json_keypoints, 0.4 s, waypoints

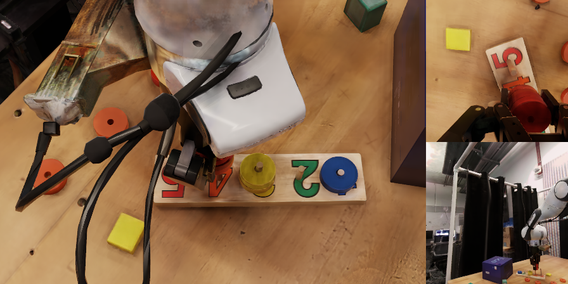R 599 -104 67, 1 1 -100, -37 93 1, 37. Camera 768 -289 581, -30 34 -89, 75 67 0
{"arm": {"points": [598.5, -105.1, 187.2, 609.6, -130.6, 67.0, 588.7, -77.5, 67.4]}}

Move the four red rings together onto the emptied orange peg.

{"arm": {"points": [598.4, -105.5, 188.3, 601.8, -114.7, 68.3, 594.4, -95.9, 68.3]}}
